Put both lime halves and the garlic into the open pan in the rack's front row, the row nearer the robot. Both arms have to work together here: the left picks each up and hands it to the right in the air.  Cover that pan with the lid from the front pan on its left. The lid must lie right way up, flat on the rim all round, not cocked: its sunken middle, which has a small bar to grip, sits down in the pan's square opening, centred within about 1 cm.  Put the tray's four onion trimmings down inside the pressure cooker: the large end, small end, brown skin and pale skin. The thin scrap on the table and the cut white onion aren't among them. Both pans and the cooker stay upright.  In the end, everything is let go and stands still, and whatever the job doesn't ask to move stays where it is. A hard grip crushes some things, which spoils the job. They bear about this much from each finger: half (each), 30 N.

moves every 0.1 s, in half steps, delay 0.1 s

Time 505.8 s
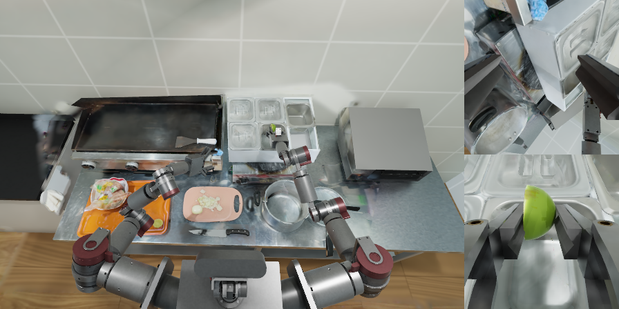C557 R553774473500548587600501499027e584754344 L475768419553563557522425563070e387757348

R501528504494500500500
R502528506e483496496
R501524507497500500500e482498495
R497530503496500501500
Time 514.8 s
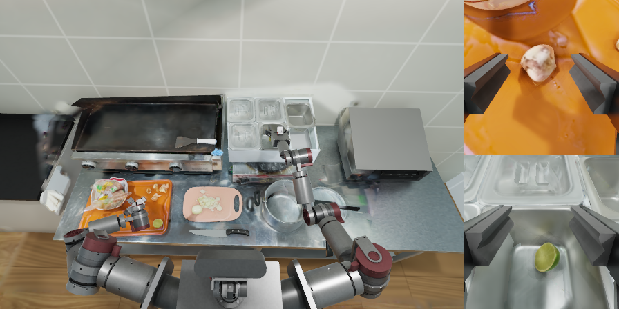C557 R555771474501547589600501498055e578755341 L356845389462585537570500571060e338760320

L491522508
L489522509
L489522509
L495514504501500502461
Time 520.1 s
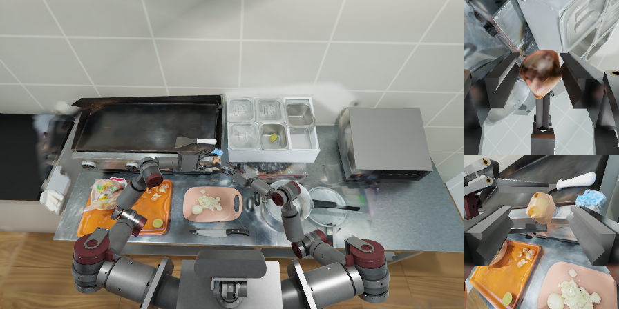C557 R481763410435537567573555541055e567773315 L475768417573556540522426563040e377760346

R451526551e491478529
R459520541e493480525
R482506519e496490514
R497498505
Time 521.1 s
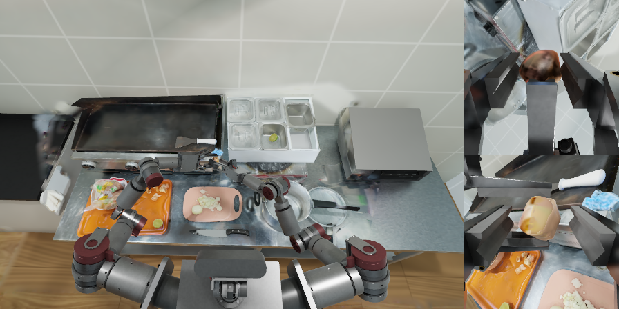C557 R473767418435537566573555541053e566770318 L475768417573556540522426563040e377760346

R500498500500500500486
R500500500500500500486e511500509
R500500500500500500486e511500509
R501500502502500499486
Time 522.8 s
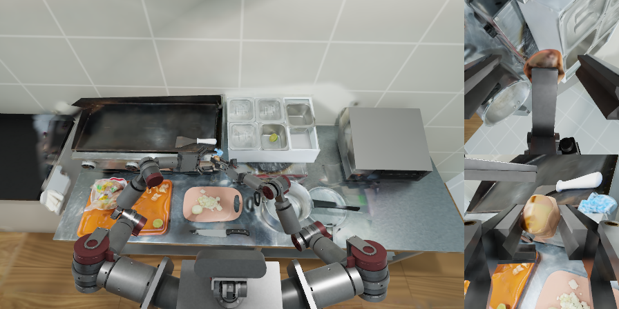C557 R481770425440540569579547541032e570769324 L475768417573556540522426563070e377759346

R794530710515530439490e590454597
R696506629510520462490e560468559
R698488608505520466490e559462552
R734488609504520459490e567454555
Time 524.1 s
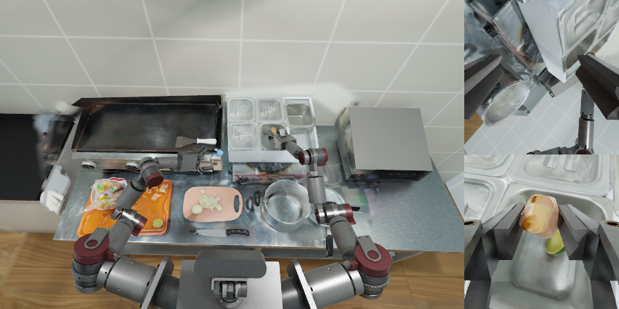C557 R550773468477553582596500528032e591757343 L475768417573556540522426563070e377759346

R494524508497490500490
R497526508496494498490
R498526507494498500490
R498526507
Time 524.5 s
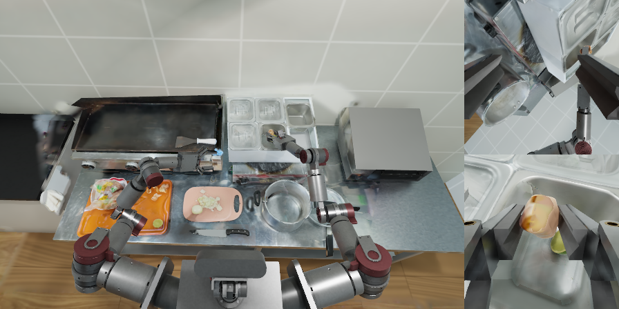C557 R549780469473556579595500532032e592756344 L475768417573556540522426563070e377759346

R497526505496500498490e483494502
R498528504493500498490e481490503
R493528504493500498490
R497526505496500498490
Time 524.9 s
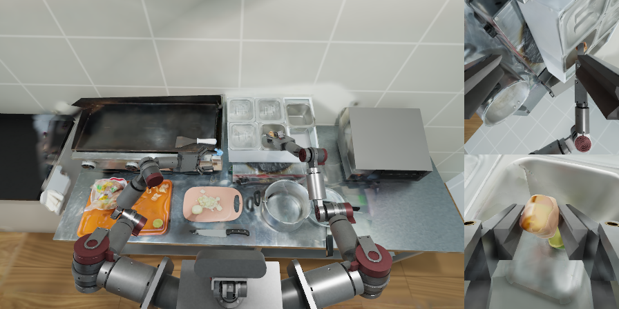C557 R550785471474559576595500532032e590754345 L475768417573556540522426563070e377759346

R497526505496500498490
R497528505493500498490
R497526505493500498490
R498524507
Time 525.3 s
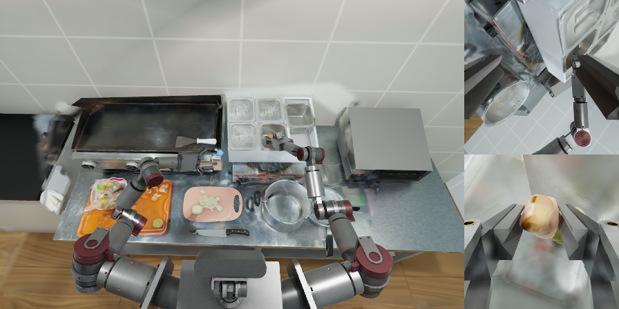C557 R550791472475563574595501531032e589752346 L475768417573556540522426563070e377759346

R497526505496500498490
R497514503496500498514
R498500501500500500512
R498498501500500500509
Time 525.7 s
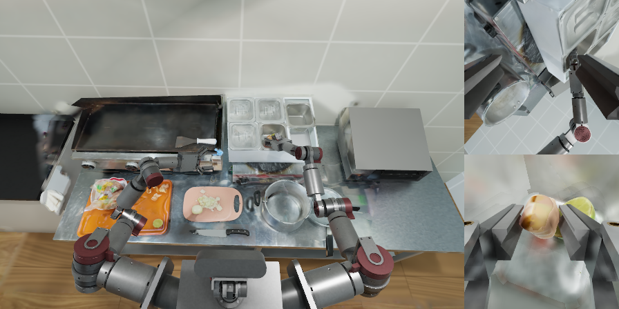C557 R549794473476564573595500531042e588750347 L475768417573556540522426563070e377759346

R500502500e490498498
R502470496504500502500
R501440489511500504500
R505434488511500504500
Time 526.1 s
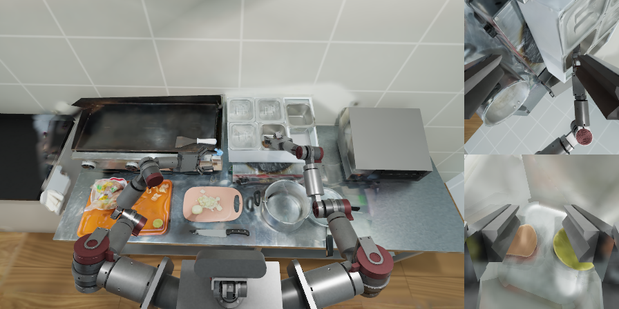C557 R549787472475561575595499532042e588751346 L475768417573556540522426563070e377759346

R506436489511500504500
R508432491511500504500
R509432489511500504500
R508460493507500502500
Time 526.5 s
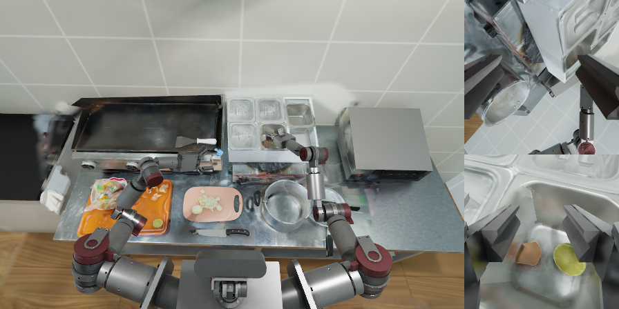C557 R548773469472554580594500533042e589755344 L475768417573556540522426563070e377759346

R506492498
R507504502
R505500503
R507498502e490500498
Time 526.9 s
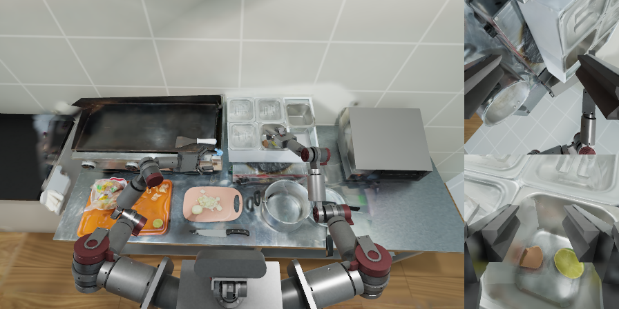C557 R548772469472553580594500533042e589756343 L475768417573556540522426563070e377759346

R507500502
R504502502
hold
hold
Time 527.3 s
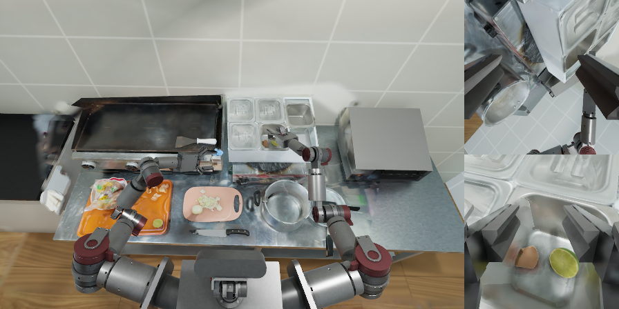C557 R550771469473553580595500532042e588755343 L475768417573556540522426563070e377759346

hold
hold
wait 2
L471544488496500511500e482508492
L394656449489504542500e441518472
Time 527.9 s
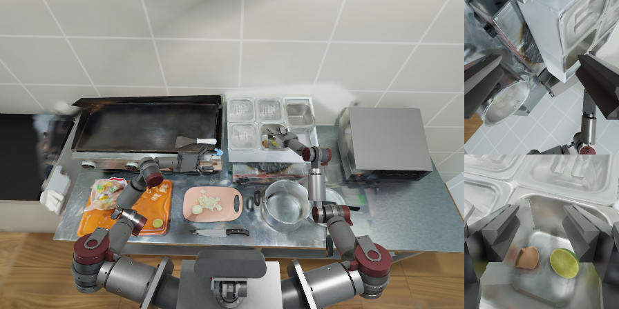C557 R550771469473553580595500532042e588755343 L474770417572557539524426563070e374760344

L290772391477510576500e396526445
L344690419481506554500e425516460
L300690378473510563500e417508451
L355630404481510546500e441504464
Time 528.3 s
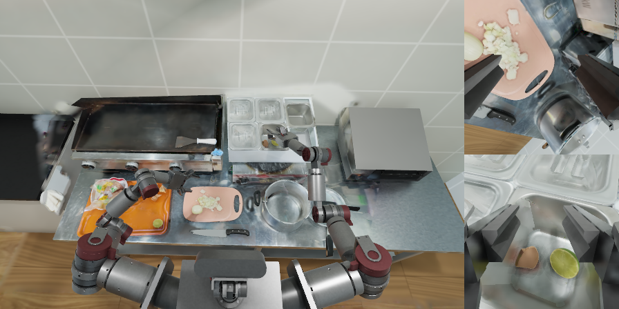C557 R550771469473553580595500532042e588755343 L438813396540588524558455568070e359763336

L291646359472514559500e423498448
L245642316463522570500e410488440
L324588375473512548500e440490459
L405536431486506523500e470492478
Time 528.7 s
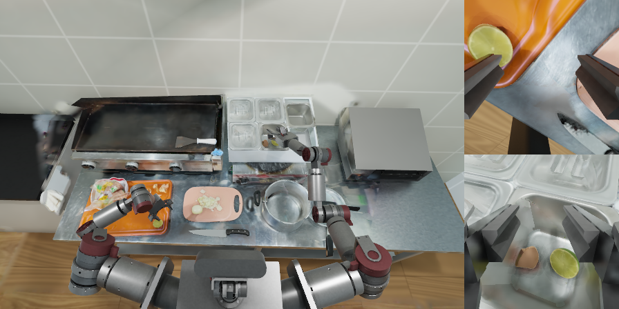C557 R550771469473553580595500532042e588755343 L398838367504600502574495567070e346762328

L455514467494504511500e485496489
L480506486497500505500
hold
hold
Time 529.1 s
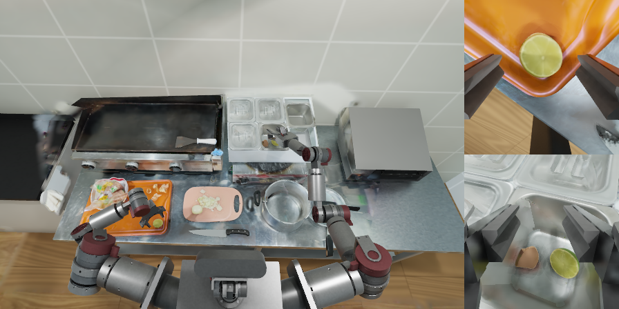C557 R550771469473553580595500532042e588755343 L392839364500600499576501565070e343762325

hold
L502510499
L502522499
L502526499
L500526497
L502526499
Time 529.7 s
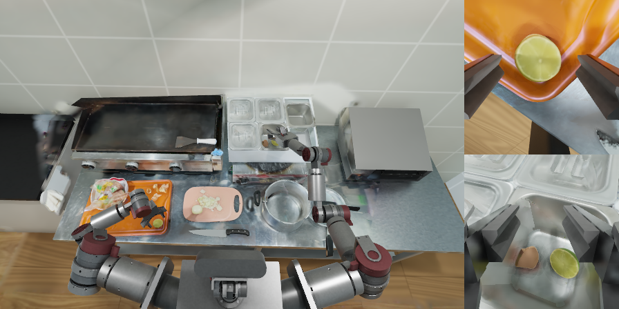C557 R550771469473553580595500532042e588755343 L393844364500600500576500566070e344762325

L502526499
L502526499
L502526499
L502514499500500500495
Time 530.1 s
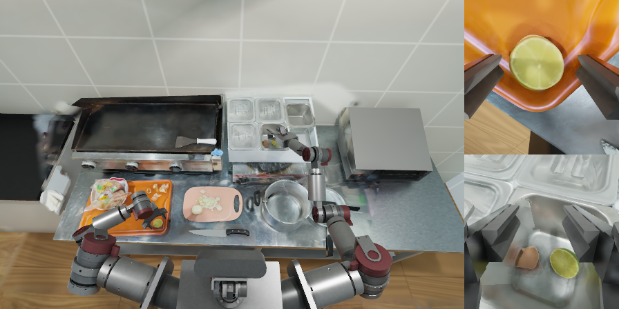C557 R550771469473553580595500532042e588755343 L393849364500600500576500566070e344764324

L500504497500500500495
L499500498500500500490
L500500500500500500490
L500500500500500500490
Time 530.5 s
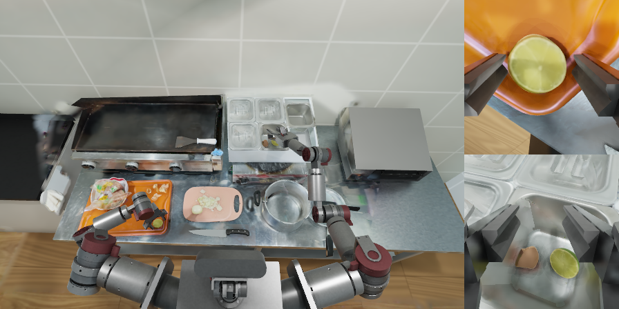C557 R550771469473553580595500532042e588755343 L393850364500600500576500565059e345764323

L500500500500500500490
L500500500500500500490
L500500500500500500490
L498476501500500500492
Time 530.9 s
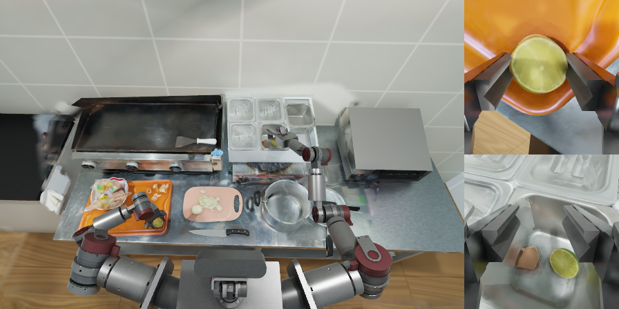C557 R550771469473553580595500532042e588755343 L393850364500600500576500565048e344764324

L500450500500500500494
L500440503500500500495
L500438503500500500495
L500464503500500500505
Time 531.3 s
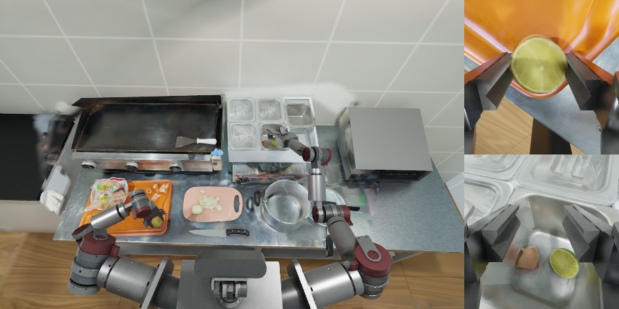C557 R550771469473553581595500532042e588755343 L393839363500600499576501565048e344762325

L500488503
hold
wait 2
L543486534506496489500e514504509
L654440615524488458500e550512533
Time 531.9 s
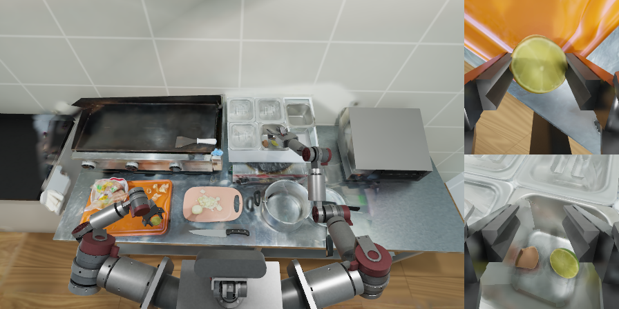C557 R550771469473553581595500532042e588755343 L396837365502600500575498566048e347762329

L774356696542478423500e595516560
L690386634528486447500e571508544
L707330632527488439500e587500551
L646374593519490454500e563498535
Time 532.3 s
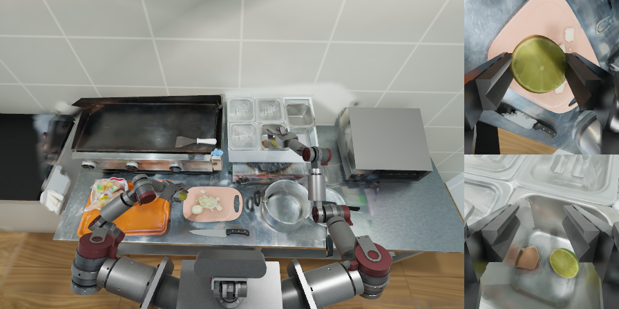C557 R550771469473553581595500532042e588755343 L439811398542587525554454570048e361763337

L680304602524492439500e585490542
L693256607522488428500e602482546
L629328562514496453500e572484533
L565408523509500476500e540490515
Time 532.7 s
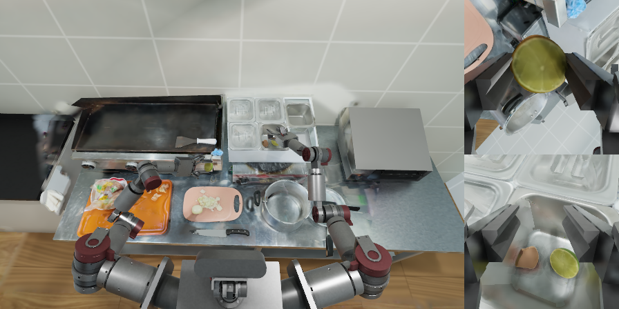C557 R550771469473553581595500532042e588755343 L472772416570559539526427564048e375761344

L529456512504498489500e518496505
L514482504
hold
hold
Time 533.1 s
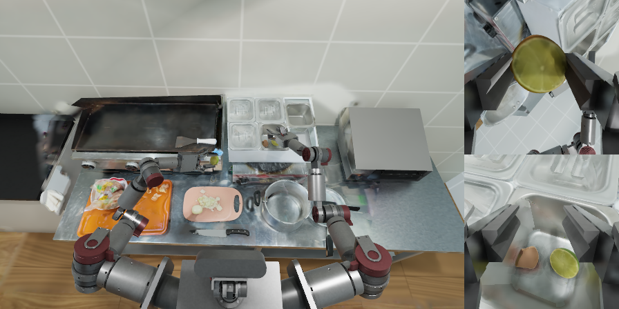C557 R550771469473553580595500532042e588756343 L475768417573556540522426563048e379761345

hold
R482502492500500503500e495506494
R434506465499498511500e479522479
R374510427497494521500e460542458
R326512387494488529500e446554438
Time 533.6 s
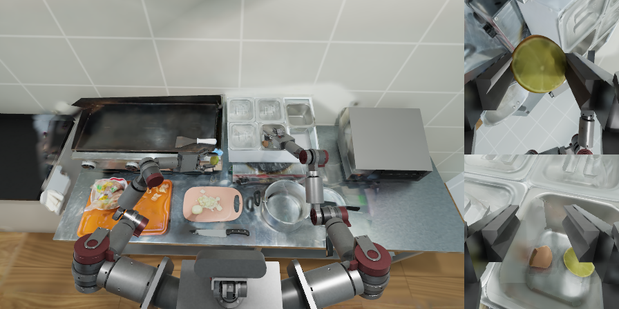C557 R538772462468551580594508533042e583760338 L475768417573556540522426563048e379760345

R298504352492486536500e437558422
R296490328489486545500e435556408
R311472318487484546500e438548405
R341462328487486543500e446536411
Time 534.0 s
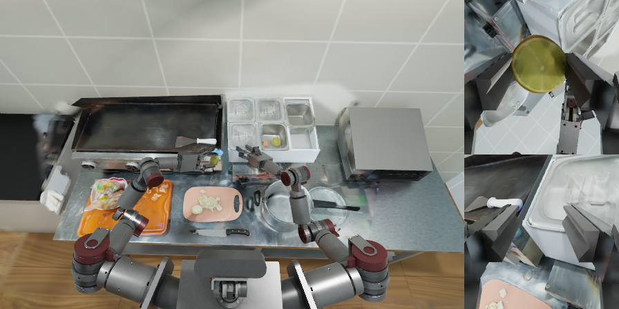C557 R498768430446543573583538539042e572770323 L475768417573556540522426563048e379760345

R384460359486490536500e458524428
R432472411490492522500e473512454
R473488463497496508500e488504481
R493500492
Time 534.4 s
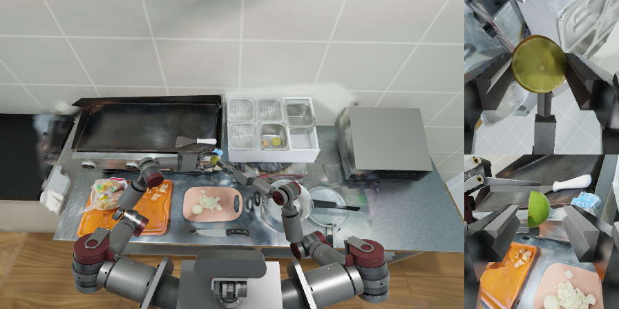C557 R482762410435537567573555541042e566774313 L475768417573556540522426563048e379760345

hold
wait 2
R488504511e500496506
R465516533e499488523
R450524549e499480535
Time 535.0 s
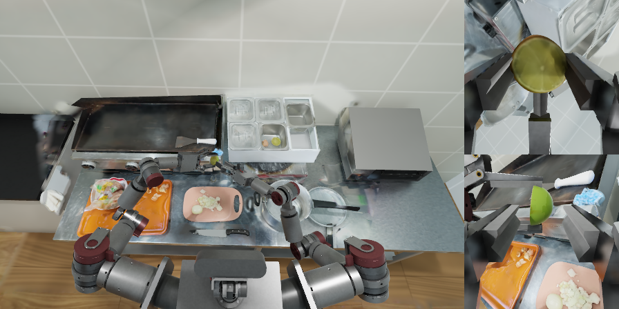C557 R478764412435537566573555540042e565773314 L475768417573556540522426563048e379760345

R463520543e499482530
R484508522e500492516
R498500507
hold
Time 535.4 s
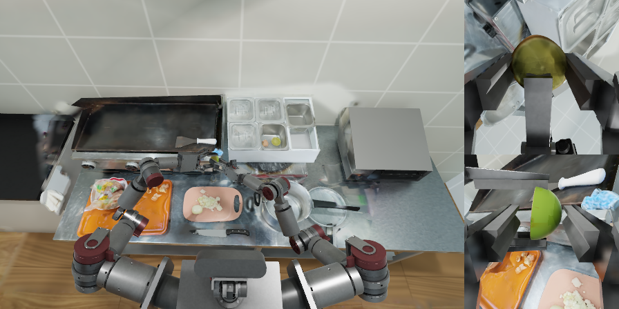C557 R473767417435537566573555541042e565771317 L475768417573556540522426563048e379760345

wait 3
R500498500500500500495
R500498500500500500495
R500500500500500500491
R500500500500500500491e512502511
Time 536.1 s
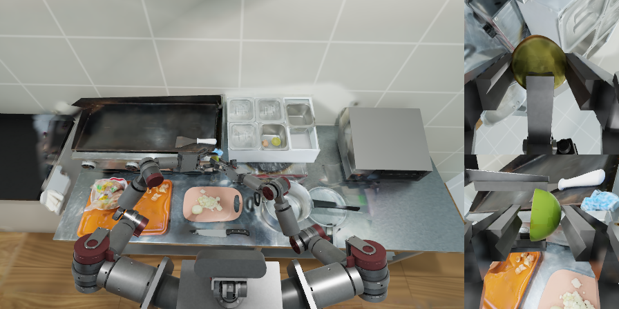C557 R473767418435537567573555541037e565771318 L475768417573556540522426563048e379760345

R500500500500500500491e512502511
R500498500502500499491
R500500500500500500491
R499502498500500500492
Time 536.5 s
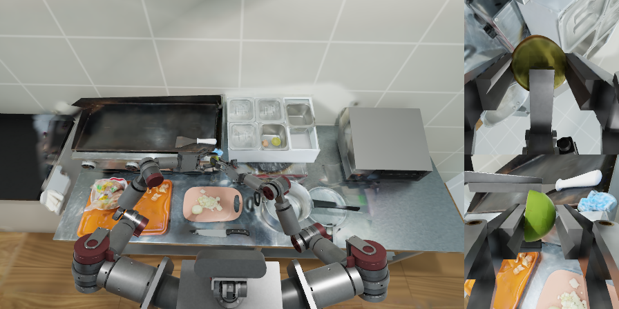C557 R474767418436537567573555540026e567771319 L475768418572556541522426563048e379760345

R499500498500500500494
R500500500500500500495
R500500500500500500495
R500500500500500500506
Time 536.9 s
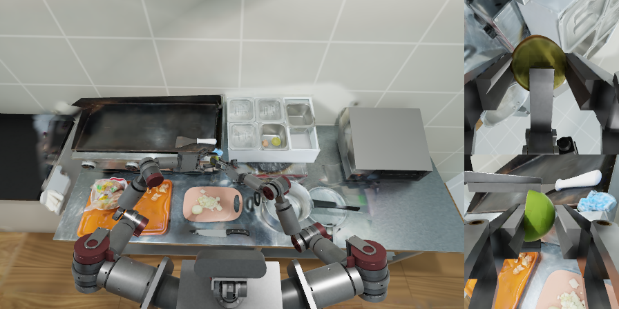C557 R474767418436537567573555540026e567771319 L475768418572556541522426563048e379760345

hold
L500500500500500500523
L500500500500500500523
L500500500500500500517
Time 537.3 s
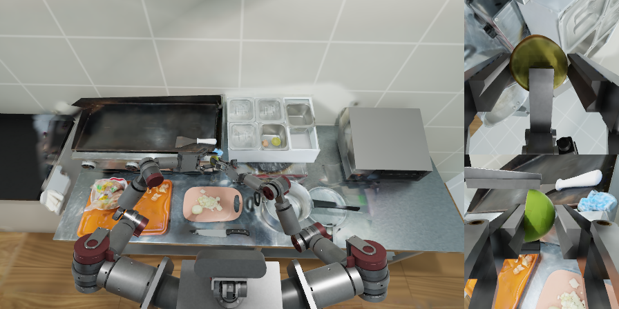C557 R474767418436537567573555540026e567771319 L475768418572556540522426563067e379760345

hold
hold
hold
R518506521502502496500e505498506
R567518574508508482500e518492527
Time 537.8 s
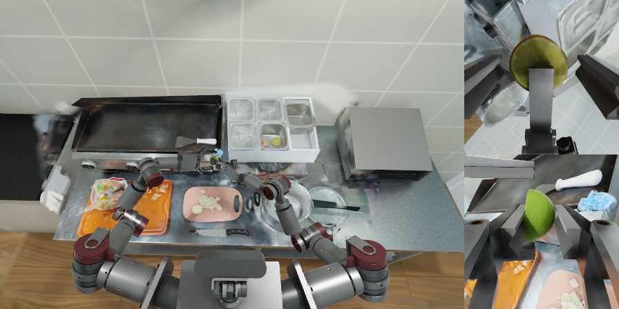C557 R474767419436537567574554541026e568770321 L475768418572556540522426563069e379760345

R633530633515516468500e536482551
R694528676518524457500e554472567
R736516687517526453500e563462575
R754500674514526453500e566454572
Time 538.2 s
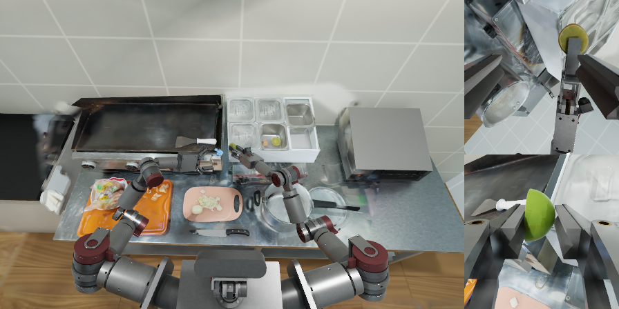C557 R509774451457544579590525535026e576765331 L475768418572556540522426563069e379760345

R743488643511524458500e563454562
R700482604509518468500e554462546
R627484559504512483500e535474528
R552492523500506494500e513488512
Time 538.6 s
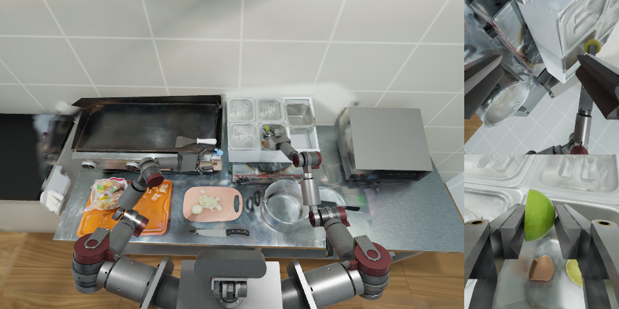C557 R549772473479547586597501523026e585758341 L475768418572556540522426563069e379760345

R512496505
hold
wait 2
R500512503
R500522503496500498500
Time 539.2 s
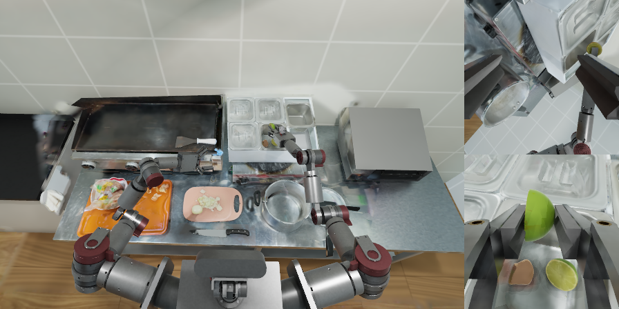C557 R552772474480547586598501522026e587757342 L475768418572556540522426563069e379760345

R500526503
R498524504496500498500
R498526504
R498522504496500498500
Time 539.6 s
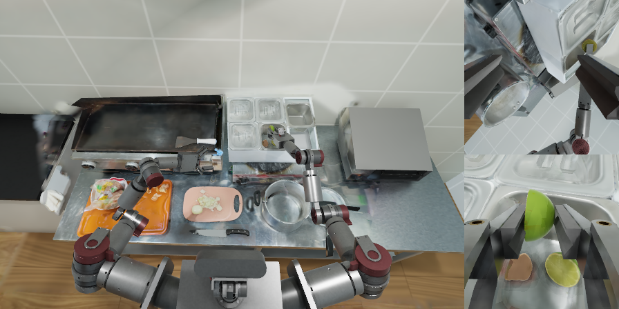C557 R552778475481550585598500522026e587756342 L475768418572556540522426563069e379760345

R500524503
R498522504497500500500
R498526504496500498500
R498526504496500498500
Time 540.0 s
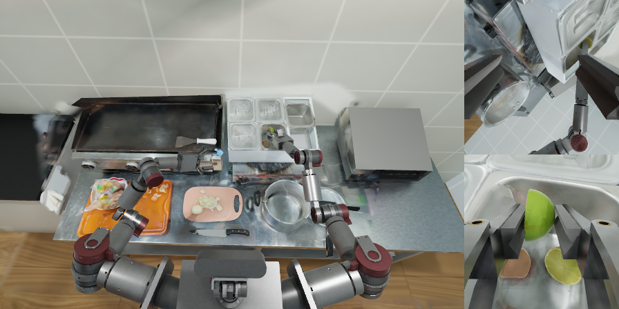C557 R552783476481552583598500522026e587756343 L475768418572556540522426563069e379760345

R498522504496500498500
R498524504
R500522506497498500500e489490502
R498526504494498500500e487488503
